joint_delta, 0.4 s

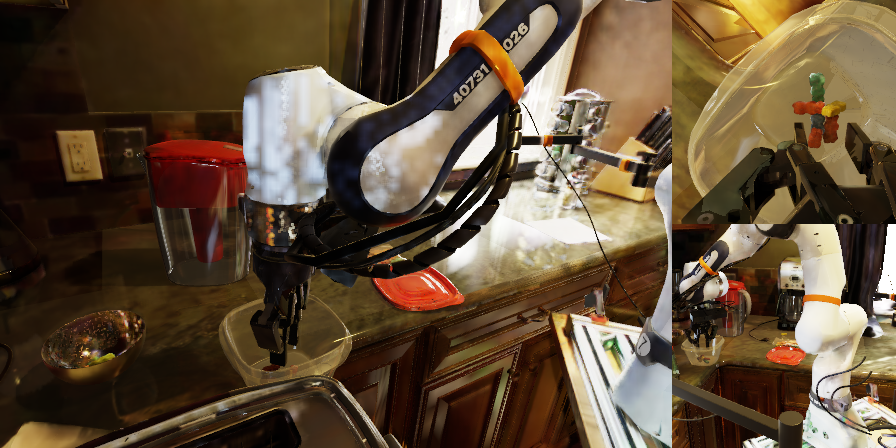R joints 17 14 7 -121 -5 137 21, 536 227 61, 2 -1 -100, -8 100 -1, 37. Camera 345 594 409, 30 -88 -38, -94 -34 4

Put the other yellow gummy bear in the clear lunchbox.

R485416485504516418475499
